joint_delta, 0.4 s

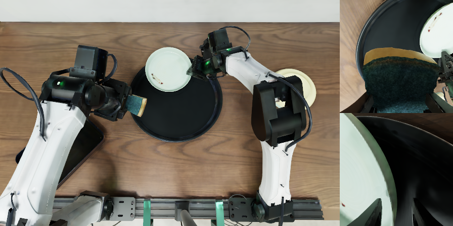R joints 14 134 99 -31 -26 27, 494 -45 27, 22 51 -83, -5 -84 -53, 28. L joints -8 80 73 -63 14 -81, 299 167 206, 29 -28 -92, 89 -29 37, 40. Camera 64 36 787, 33 1 -94, 1 -100 0

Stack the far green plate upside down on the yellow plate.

R508503507497517521499 L500500500500500500489
